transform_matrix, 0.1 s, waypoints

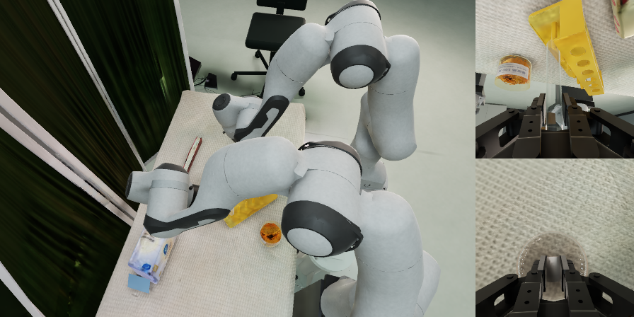R 432 -262 29, -27 -14 -95, -47 88 0, 14. L 438 49 148, -71 -29 -64, 39 -92 -2, 19. Camera 319 378 1002, 12 -51 -85, -97 -24 0
right matrix: -0.838 -0.472 -0.273 0.432 -0.449 0.882 -0.143 -0.262 0.309 0.003 -0.951 0.029; gripper: 0.014
left matrix: 0.583 0.394 -0.710 0.438 0.266 -0.919 -0.291 0.049 -0.768 -0.019 -0.641 0.148; gripper: 0.019

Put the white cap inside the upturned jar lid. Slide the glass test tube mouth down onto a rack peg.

right matrix: -0.842 -0.460 -0.283 0.432 -0.438 0.888 -0.140 -0.261 0.315 0.006 -0.949 0.028; gripper: 0.000
left matrix: 0.588 0.401 -0.703 0.440 0.265 -0.916 -0.300 0.048 -0.764 -0.010 -0.645 0.135; gripper: 0.000
